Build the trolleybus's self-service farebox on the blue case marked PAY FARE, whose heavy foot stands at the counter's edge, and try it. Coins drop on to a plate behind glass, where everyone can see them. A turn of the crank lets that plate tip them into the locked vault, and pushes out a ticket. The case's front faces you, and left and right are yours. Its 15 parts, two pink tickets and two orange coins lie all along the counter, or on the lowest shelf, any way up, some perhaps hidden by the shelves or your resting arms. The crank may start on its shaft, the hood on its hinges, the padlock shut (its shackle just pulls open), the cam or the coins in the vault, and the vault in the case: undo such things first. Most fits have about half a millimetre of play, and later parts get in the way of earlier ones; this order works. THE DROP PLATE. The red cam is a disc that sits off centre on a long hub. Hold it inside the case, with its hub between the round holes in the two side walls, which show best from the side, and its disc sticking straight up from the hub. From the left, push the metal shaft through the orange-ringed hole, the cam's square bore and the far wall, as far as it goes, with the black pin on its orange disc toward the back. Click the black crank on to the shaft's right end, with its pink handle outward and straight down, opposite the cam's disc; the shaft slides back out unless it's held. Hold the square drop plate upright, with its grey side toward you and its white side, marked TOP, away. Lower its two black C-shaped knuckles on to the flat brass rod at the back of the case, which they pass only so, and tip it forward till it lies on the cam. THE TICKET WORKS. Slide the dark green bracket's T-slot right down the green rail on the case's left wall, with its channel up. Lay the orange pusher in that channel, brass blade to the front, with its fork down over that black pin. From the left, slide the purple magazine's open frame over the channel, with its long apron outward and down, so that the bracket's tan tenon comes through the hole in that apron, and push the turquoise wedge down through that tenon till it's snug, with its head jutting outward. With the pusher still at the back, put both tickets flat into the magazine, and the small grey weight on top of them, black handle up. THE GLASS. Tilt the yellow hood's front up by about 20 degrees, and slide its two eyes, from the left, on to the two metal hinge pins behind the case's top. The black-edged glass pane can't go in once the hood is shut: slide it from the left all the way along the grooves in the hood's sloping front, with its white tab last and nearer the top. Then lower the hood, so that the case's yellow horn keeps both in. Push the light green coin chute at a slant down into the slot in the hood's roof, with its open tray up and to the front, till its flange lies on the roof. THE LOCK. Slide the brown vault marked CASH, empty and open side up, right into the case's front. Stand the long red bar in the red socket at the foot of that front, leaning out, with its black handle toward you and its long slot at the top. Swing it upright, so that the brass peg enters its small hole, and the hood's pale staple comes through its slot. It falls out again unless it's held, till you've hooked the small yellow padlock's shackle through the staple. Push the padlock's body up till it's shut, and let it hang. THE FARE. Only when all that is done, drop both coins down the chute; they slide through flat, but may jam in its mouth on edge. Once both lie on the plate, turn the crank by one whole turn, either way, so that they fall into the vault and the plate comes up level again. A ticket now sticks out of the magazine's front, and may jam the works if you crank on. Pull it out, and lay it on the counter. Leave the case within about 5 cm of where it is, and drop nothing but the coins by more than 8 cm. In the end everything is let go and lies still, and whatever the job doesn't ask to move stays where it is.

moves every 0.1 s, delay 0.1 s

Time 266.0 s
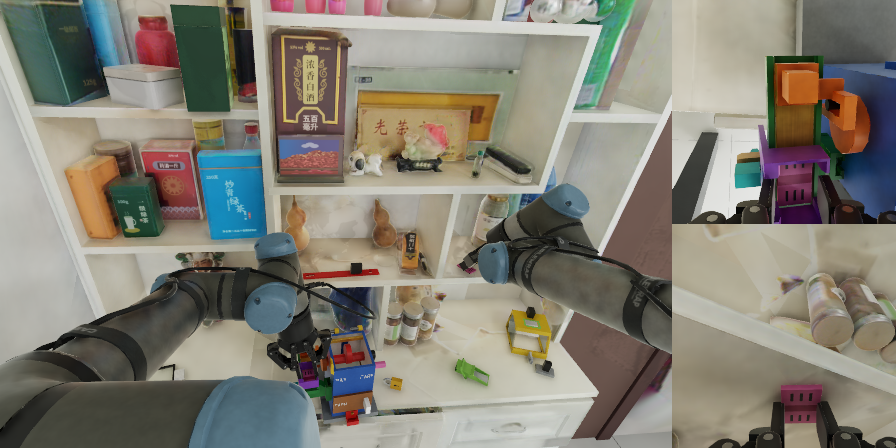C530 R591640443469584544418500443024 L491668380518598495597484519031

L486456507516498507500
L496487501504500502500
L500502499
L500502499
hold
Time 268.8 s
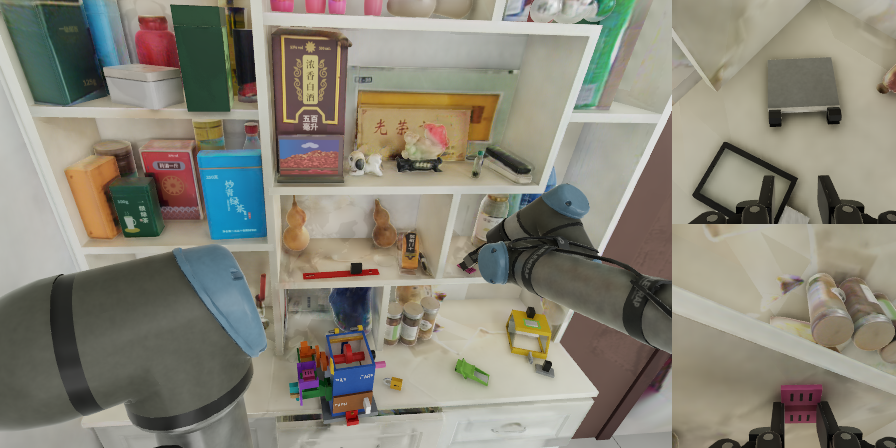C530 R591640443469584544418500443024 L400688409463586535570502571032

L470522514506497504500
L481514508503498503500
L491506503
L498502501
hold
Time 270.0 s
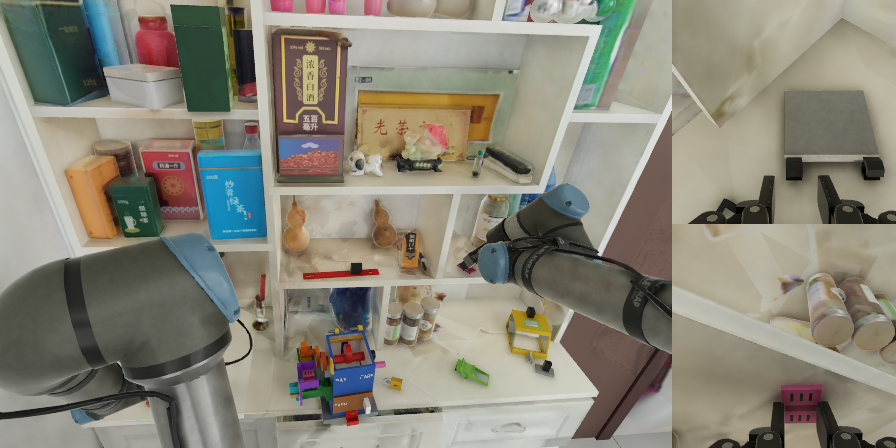C530 R591640443469584544418500443024 L389697415456581539568501573032

L496505503
L497505503
L497505503
L498504502
L498503502
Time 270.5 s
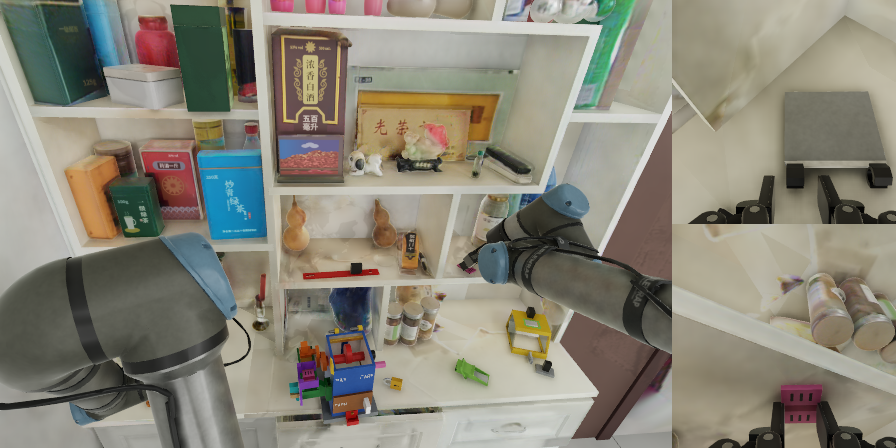C530 R591640443469584544418500443024 L388700416456581539568501573032

L498502502
L498503502
L498503501
L499503501
L498502501
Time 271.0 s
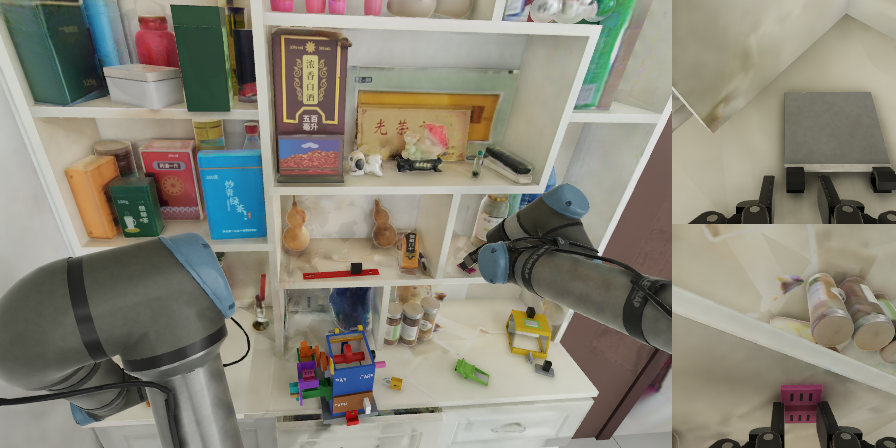C530 R591640443469584544418500443024 L387701416456581539568501573032

L498502502
L498502502
L499502502
L499502501
L499502501
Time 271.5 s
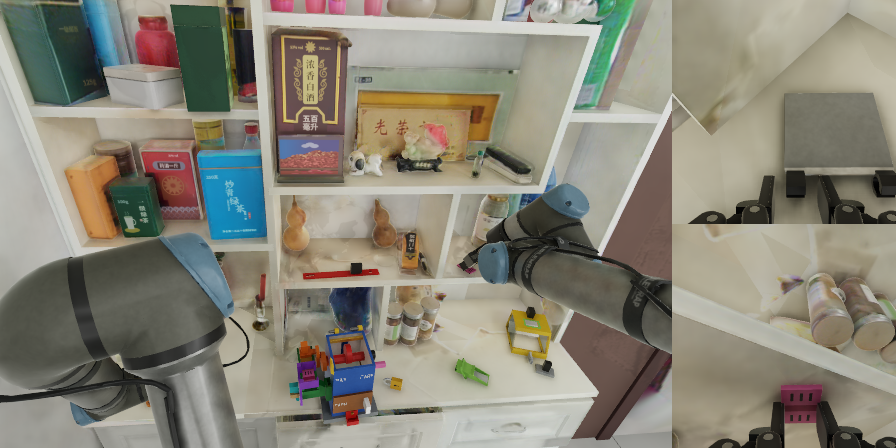C530 R591640443469584544418500443024 L386702417456581539568501573032

L498503501
L498503502
L498503501
hold
hold
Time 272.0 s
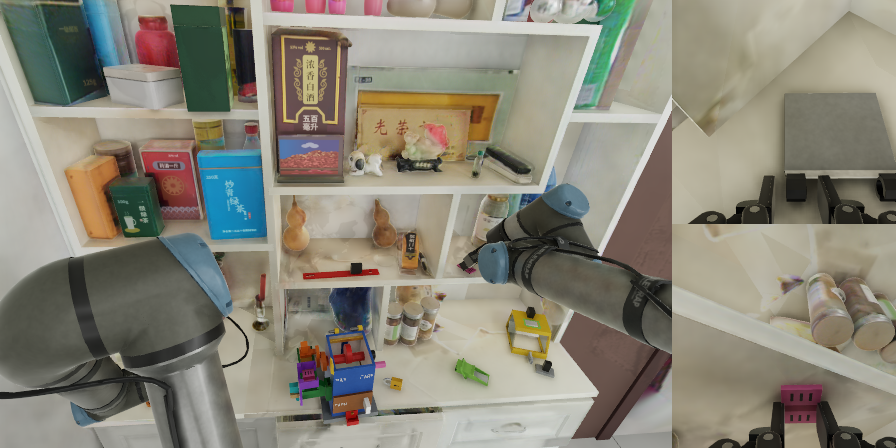C530 R591640443469584544418500443024 L386703417456581539568501573032

hold
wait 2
L500500500500500499468
L500500500500500499468
L500500500500500500470
L500498501501500500485
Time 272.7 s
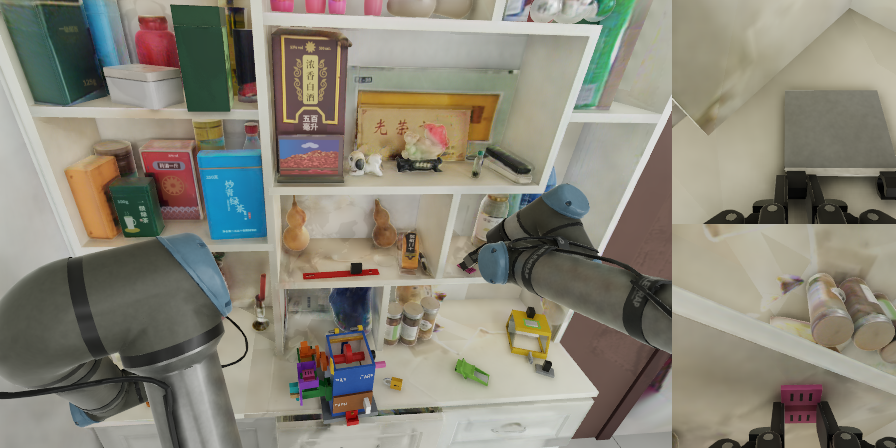C530 R591640443469584544418500443024 L386704417457582539568501573014

L500499501501500500486
L501500500500500499486
L500500500500500500486
hold
hold
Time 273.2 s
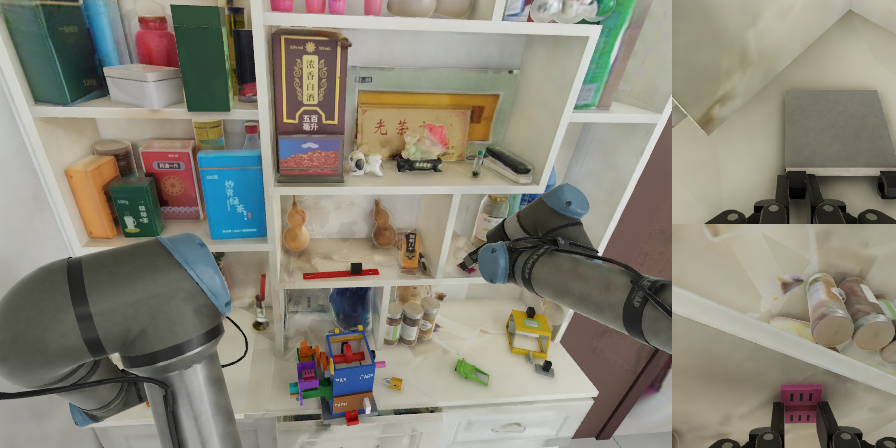C530 R591640443469584544418500443024 L386703417457581539568500573013

hold
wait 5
R494495491500502501490
R480484469499506503490
R466473441498510505490
R462470424497513506490
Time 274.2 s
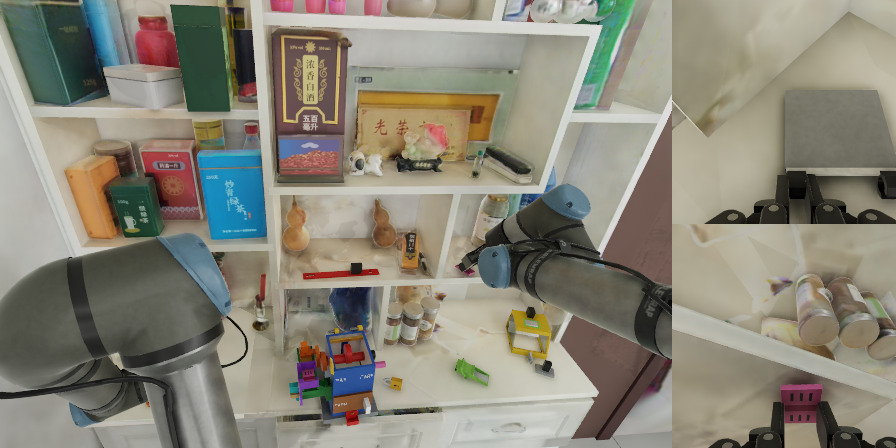C530 R587637436469584544415497447024 L386703418457581540568500573013

R469476425497513506490
R481486446498509505490
R492494474500504502490
R499499494
hold
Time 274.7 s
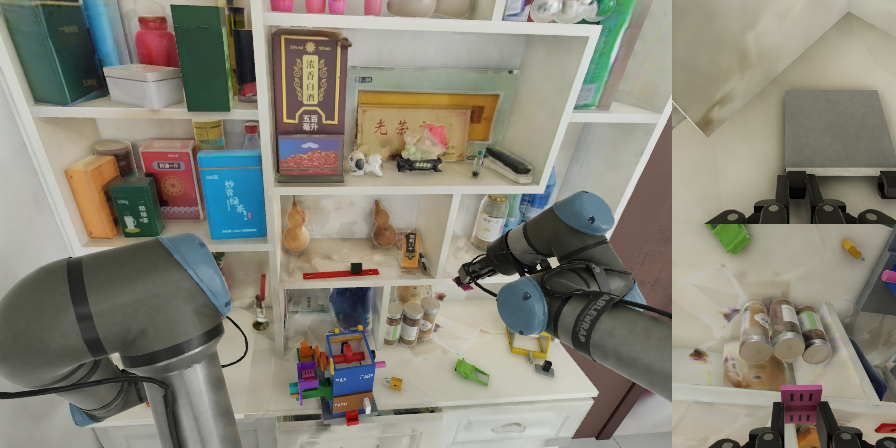C530 R577629412470583546409490459024 L386703418457581540568500573013

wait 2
R494502501499500500490
R476505504497500500490
R449510506495500500490
R423514507494499499490
R402519502493499498490
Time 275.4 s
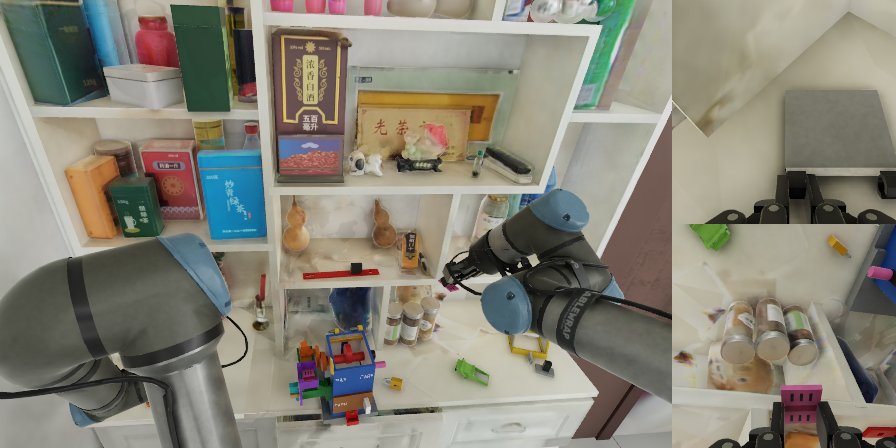C530 R566631413470585543409489460024 L386703418457581540568500573013

R388522494493498497490
R380524483494499496490
R380524473496498496490
R387523465497499496490
R401521462498499497490
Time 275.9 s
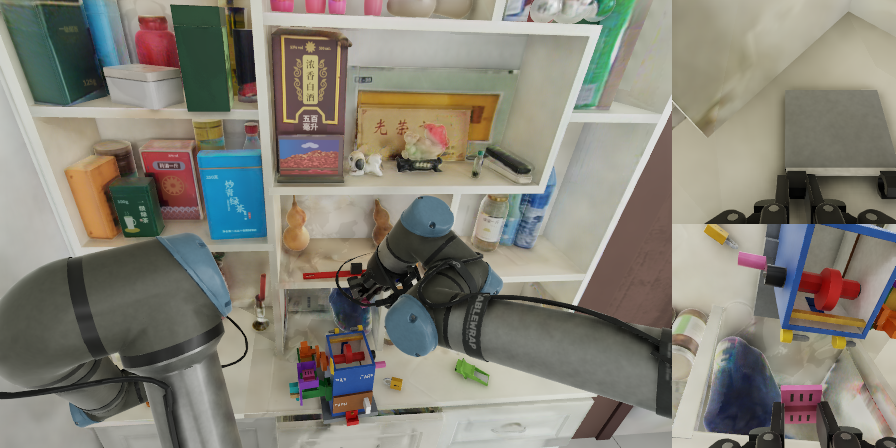C530 R516641406474590535410490458024 L386703418457581540568500573013

R423517466499499497490
R452511476
R479505489
R495502497
hold
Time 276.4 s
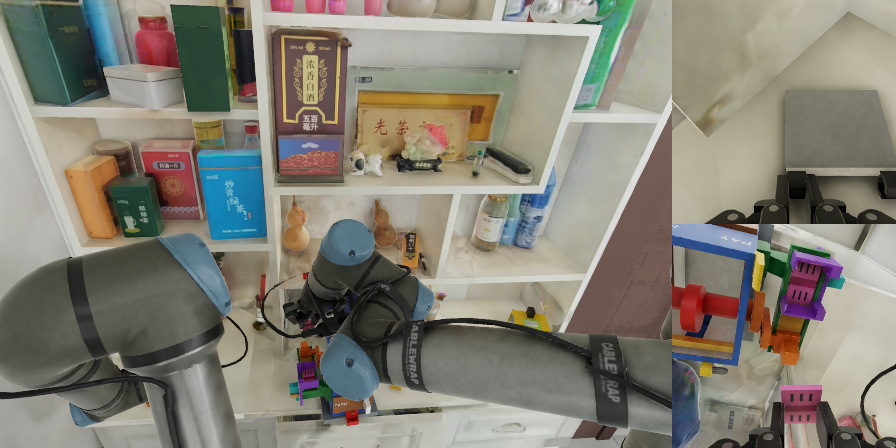C530 R490647394476591533410492457024 L386703418457581540568500573013

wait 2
R500506497501502498490
R500518488503506494490
R502533477506511489490
R504540469510515486490
R505536469514514486490
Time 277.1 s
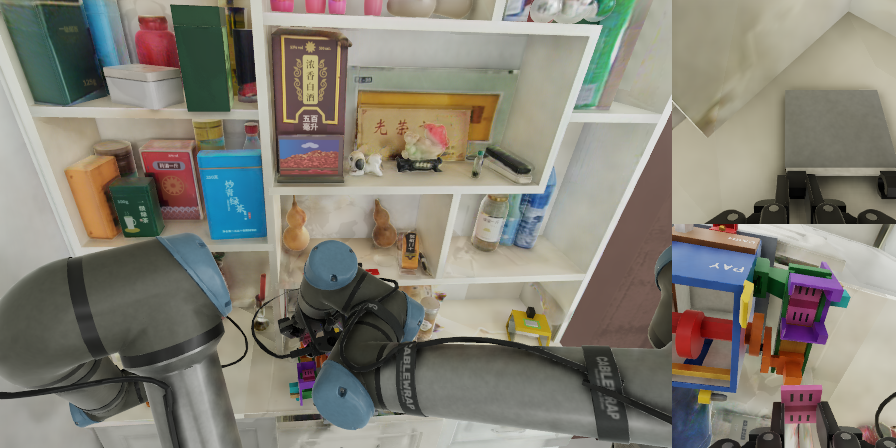C530 R490654389487591540406502466024 L386703418457581540568500573013

R503526473515511489490
R502515483511506494490
R501507492505503498490
R501502498
hold
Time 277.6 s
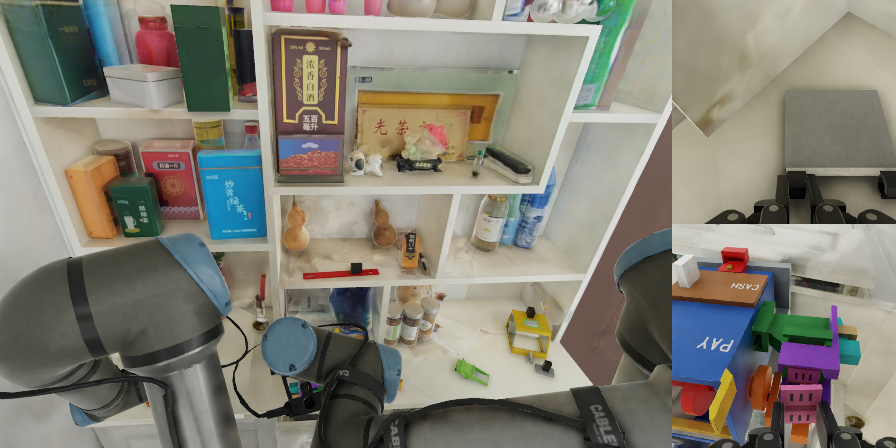C530 R492663380504584555404518480024 L386703418457581540568500573013

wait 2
R500502500
R500504500
R499506500501501499490
R500506500
R500505501
R500503501
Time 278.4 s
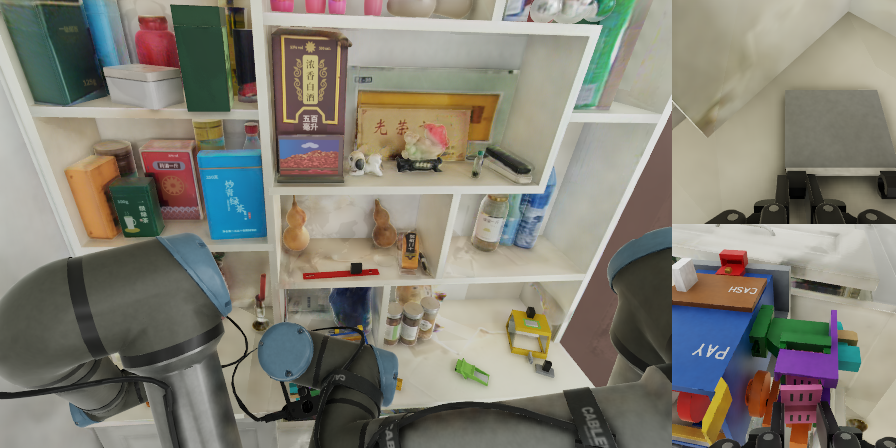C530 R492664380505583555404519481024 L386703418457581540568500573013

R501504501
R501504500
R501504500
R501504500
R501503500
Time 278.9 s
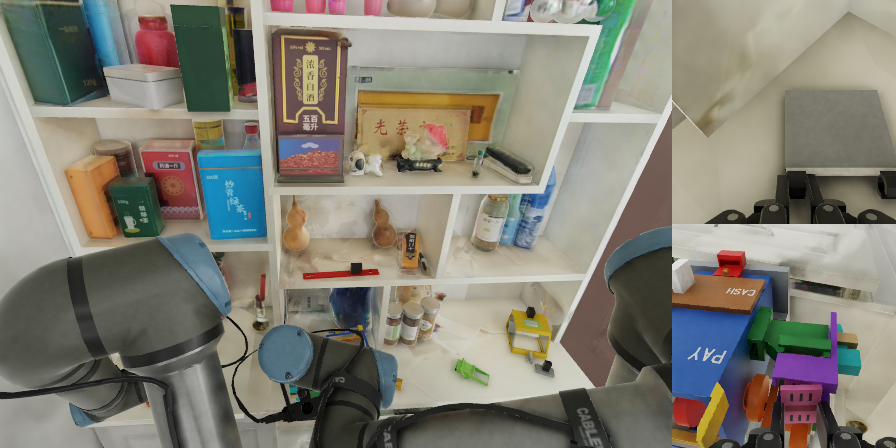C530 R492666380505583555404519481024 L386703418457581540568500573013

R501503500
R501503500
R501504500
R500504500
R500504500
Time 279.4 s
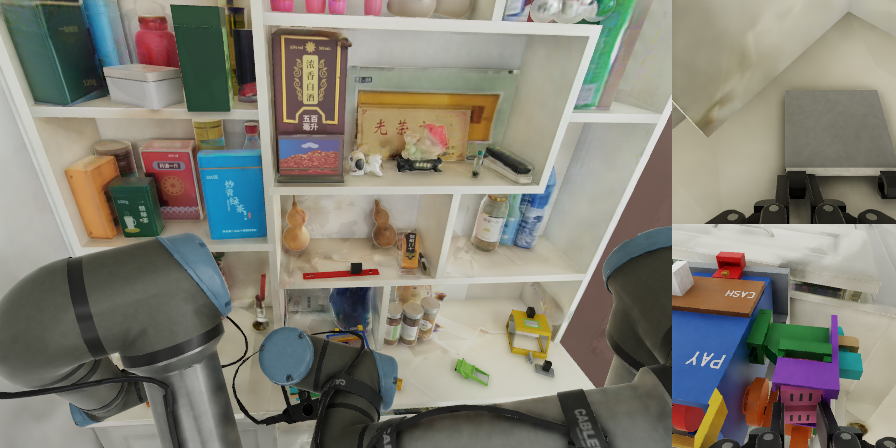C530 R492667380505583555404519481024 L386703418457581540568500573013

R500504500
R500504500
R500503500
hold
hold
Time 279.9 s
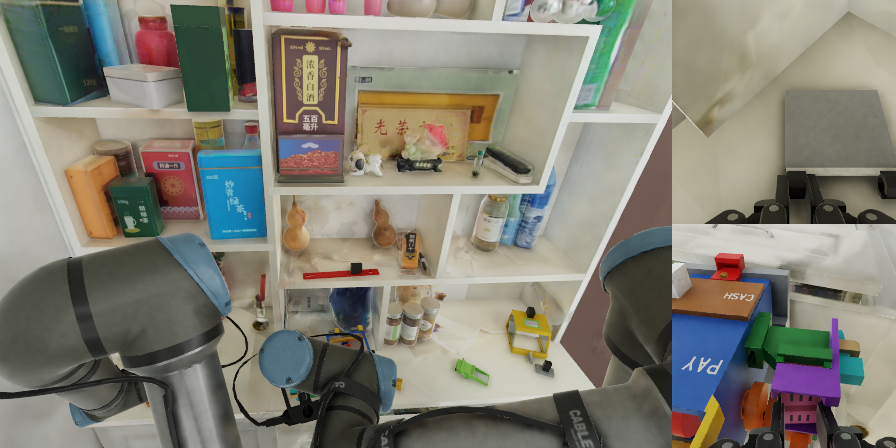C530 R492668380505583556404519481024 L386703418457581540568500573013

hold
R500501500500500500514
R500500500500500500507
R500500500500500500507
hold
hold
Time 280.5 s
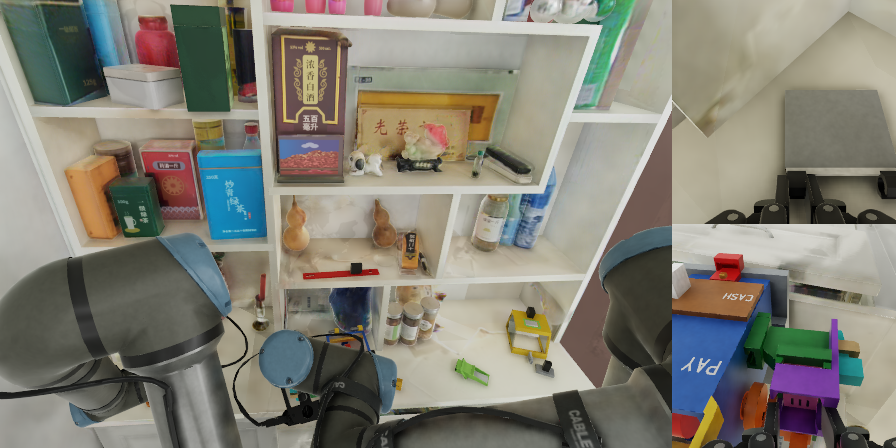C530 R492668380505583555404519481031 L386703418457581540568500573013

hold
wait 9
R499498501499499501500
R497492503497497501500
R494482506493495502500
R491470509491492504500
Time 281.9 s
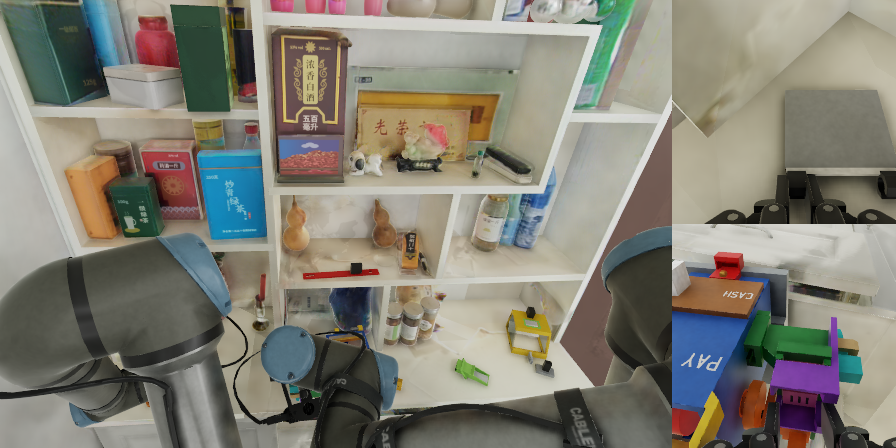C530 R491667381503584554404518478031 L386703418457581540568500573013

R489460513490489506500
R488450515490485507500
R489440518491483509500
R491431518492481510500
R494425518495480511500
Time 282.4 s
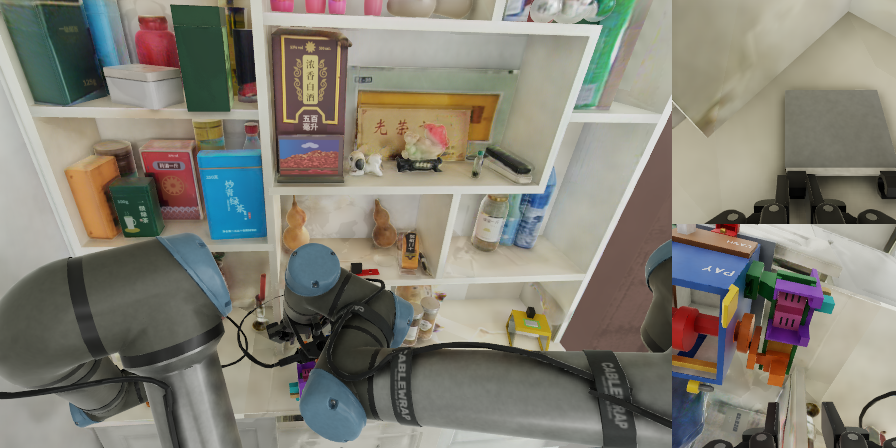C530 R486646387485591539410504457031 L386703418457581540568500573013

R497421517498479512500
R501422515500480512500
R504426512502482511500
R506435509503484510500
R506449506504488508500
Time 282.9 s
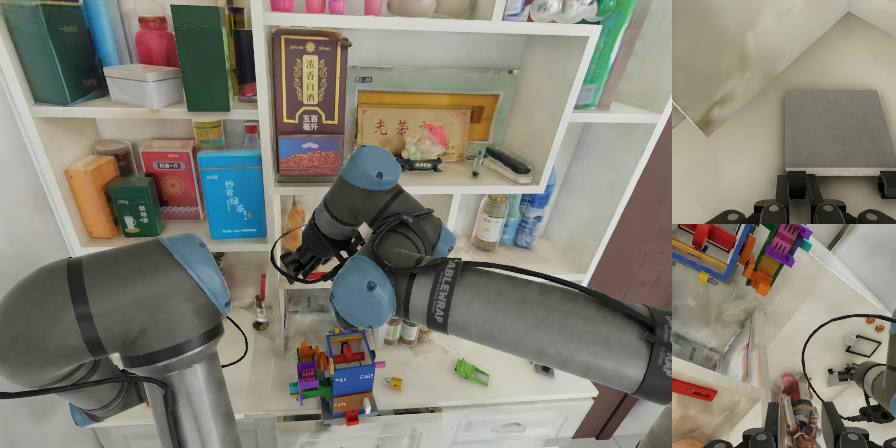C530 R485612394459587528428488432031 L386703418457581540568500573013

R505467504503492505500
R502485501502497502500
R501496500
hold
hold
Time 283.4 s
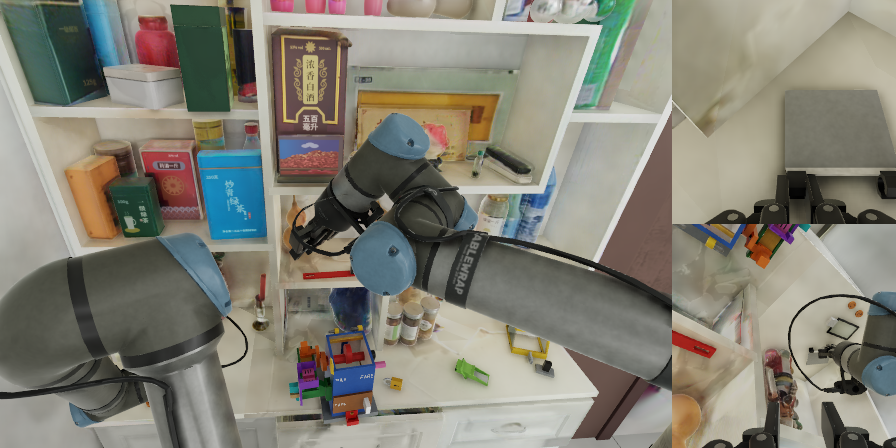C530 R487601395452584527435487425031 L386703418457581540568500573013

hold
R505504503500500499500
R520515510501499496500
R543532520501498492500
R567548528502498487500
R587560530501497484500
R603569527500496481500
R616575519498494480500
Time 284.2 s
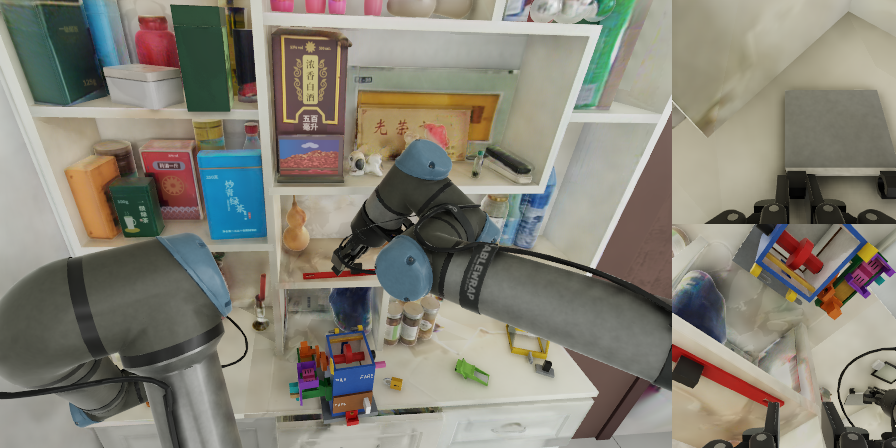C530 R512620405466590527437499423031 L386703418457581540568500573013

R622576508496493480500
R625575496494492482500
R621572484492493484500
R612566474491493486500
R597557468490493488500
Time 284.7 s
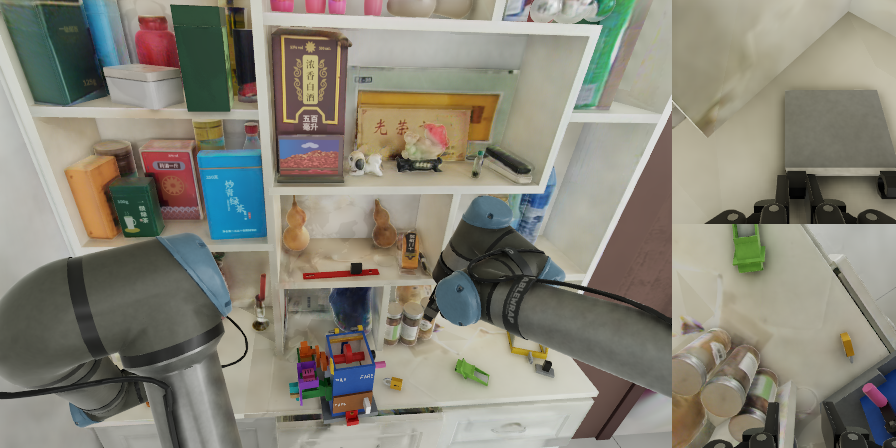C530 R567654407490598517447510416031 L386703418457581540568500573013

R580546467491493491500
R559534471493495494500
R536521480496497496500
R516509491
R504502498
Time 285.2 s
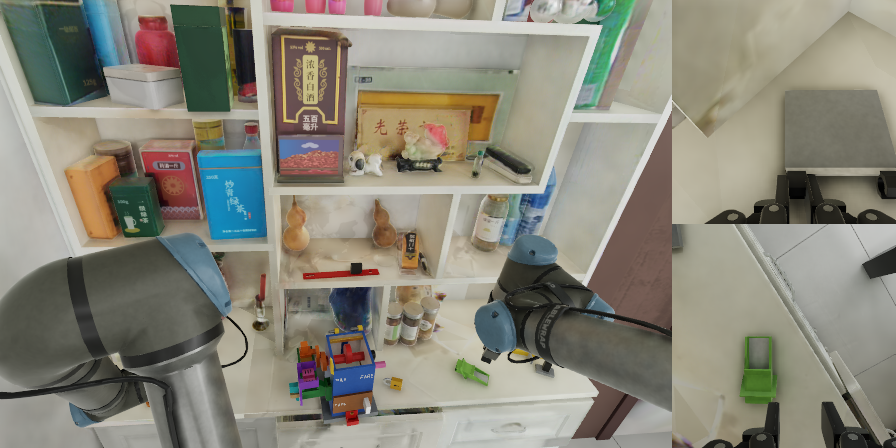C530 R596671395501600506456506411031 L386703418457581540568500573013

hold
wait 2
R506501504
R522506514499499500500
R546514526498498500500
R569522534496497500500
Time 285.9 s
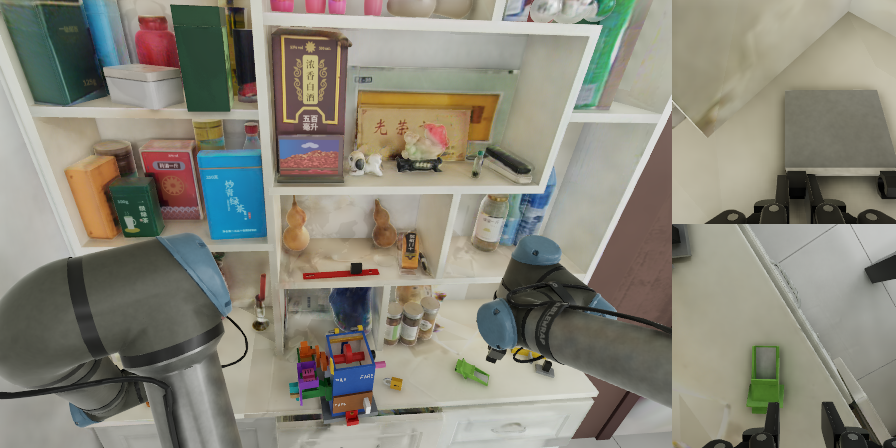C530 R602672398502600506456506410031 L386703418457581540568500573013

R587529535496496500500
R595533530496496501500
R595535521497496501500
R581531511498497501500
R555522504
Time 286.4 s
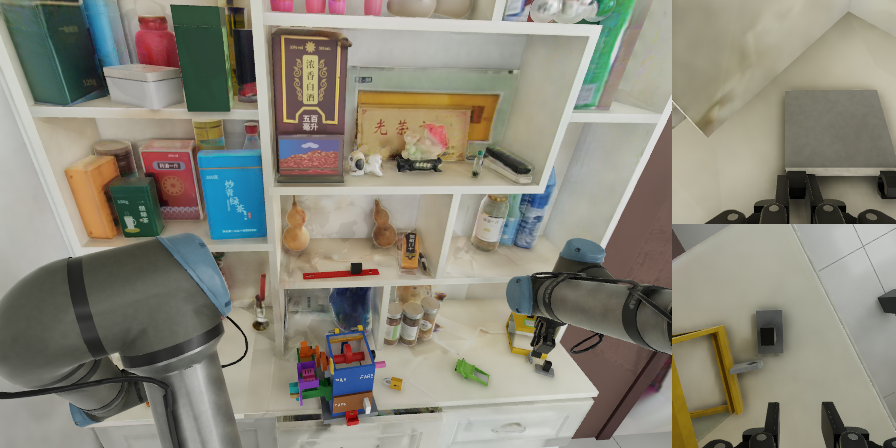C530 R640685411501600500462501408031 L386703418457581540568500573013

R525511501
R506503501
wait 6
R500504500
R499508500
R499510500
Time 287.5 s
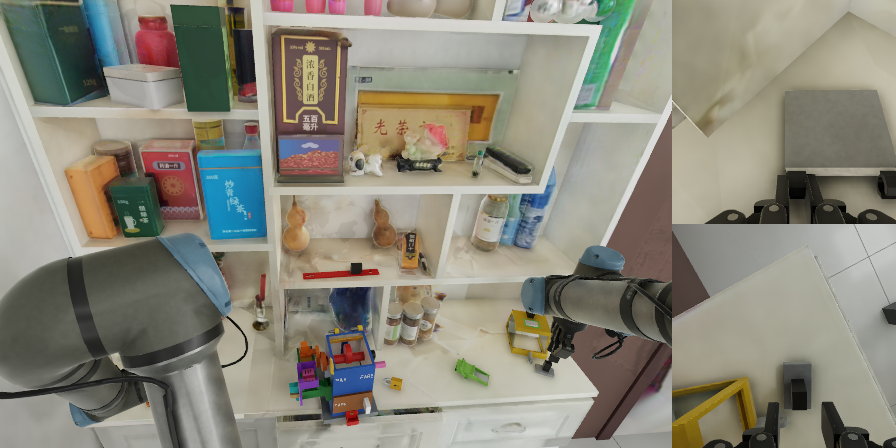C530 R650690413501600500463500407031 L386703418457581540568500573013

R499509499
R499508499
R499508499
R499507499
R500506500
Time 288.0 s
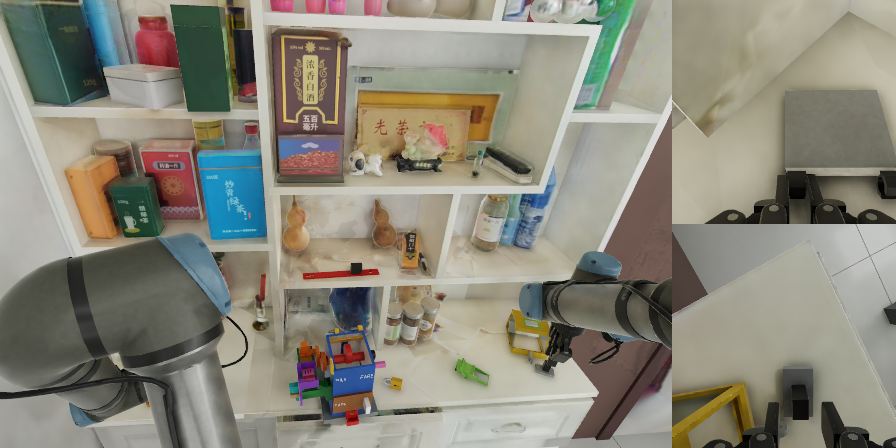C530 R650693412501600500463500407031 L386703418457581540568500573013

R500505500
R500505500
R499504499
R499504499
R499504499
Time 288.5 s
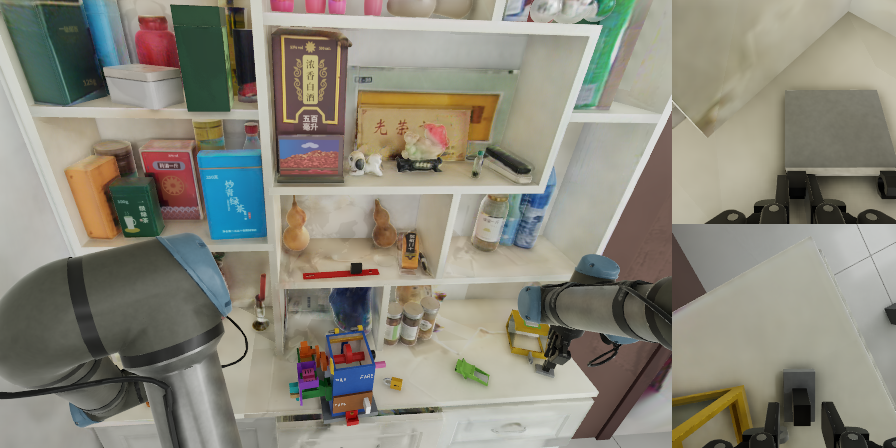C530 R650695412501600500463500407031 L386703418457581540568500573013

R500504500
R500504499
R500504499
R499503499
R499503500
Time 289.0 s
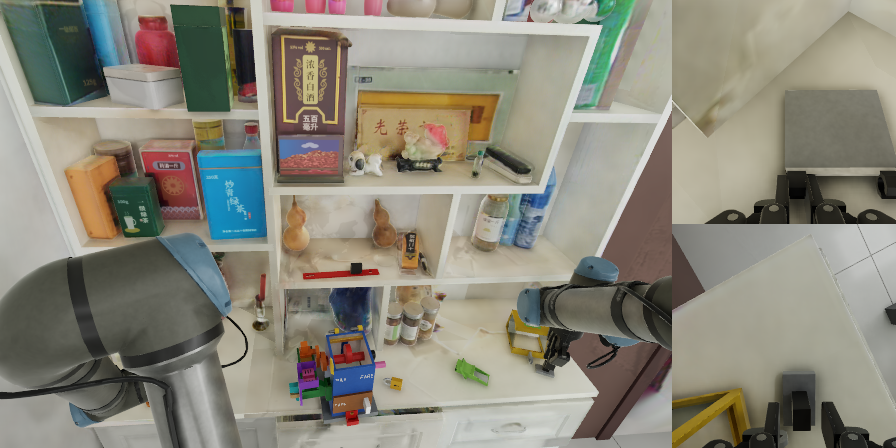C530 R650697412501600500463500407031 L386703418457581540568500573013

R500503500
R500504500
R500504499
R499504499
R499504499
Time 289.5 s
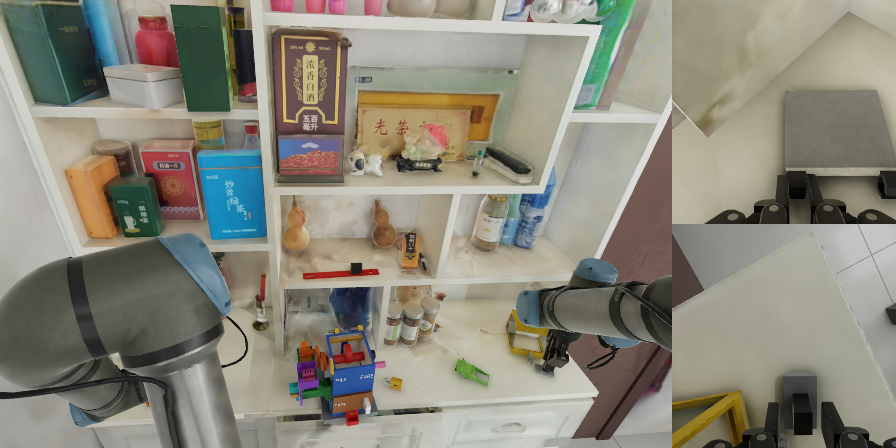C530 R650698412501600500463500407031 L386703418457581540568500573013

R500503500
hold
hold
hold
hold
R500500500500500501468
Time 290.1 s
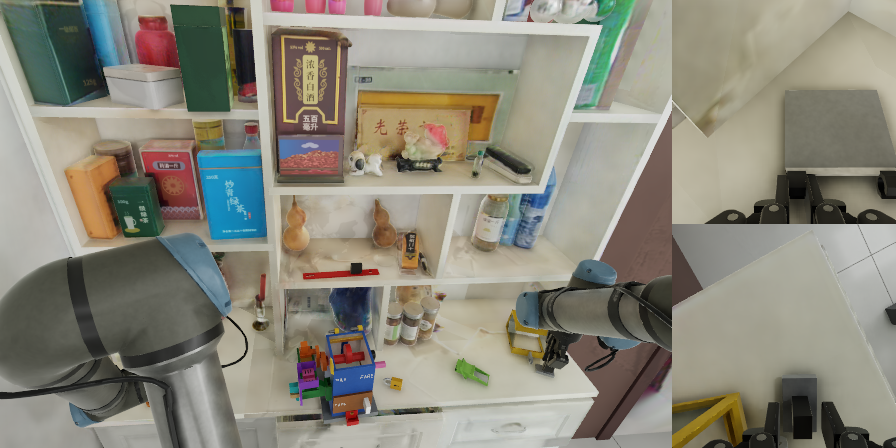C530 R650699412501600500463500407031 L386703418457581540568500573013

R500500500500500501468
R500500500500500500469
R500500500500500500486
R500500500500500500487
R500500499500500500487
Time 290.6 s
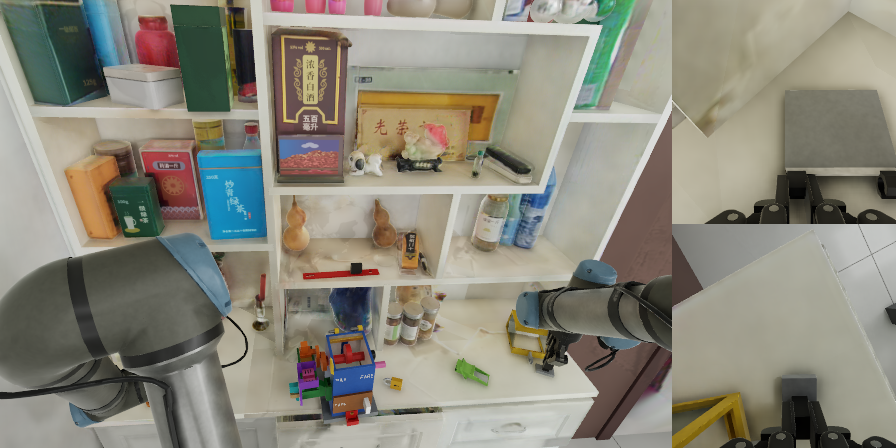C530 R650699412500600500463500407012 L386703418457581540568500573013

R500500499500500500487
R500500499
R500500500
R500500500
hold
R500500500
R500500500
R500500500
R500500500
R491490498500499500490
R470465492500497500490
R444434482500493501490
R428414468500491501490
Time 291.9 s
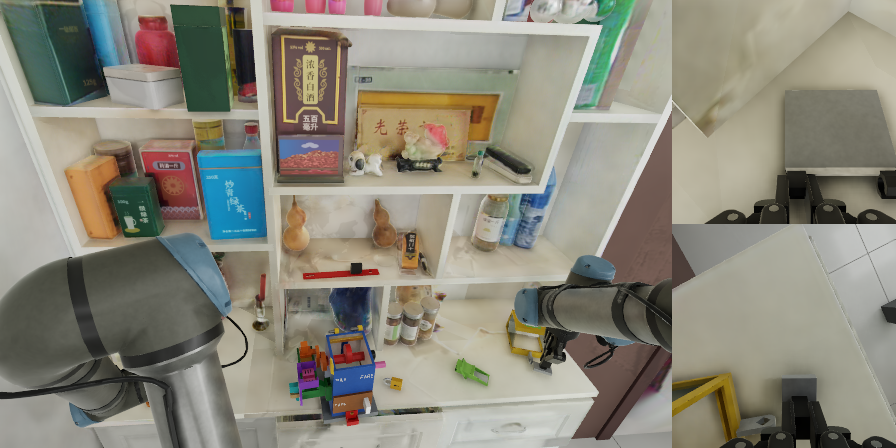C530 R644692410500600499465500406012 L386703418457581540568500573013

R427413456499490501490
R440428452499492501490
R461453464500495501490
R482479482
R495495496
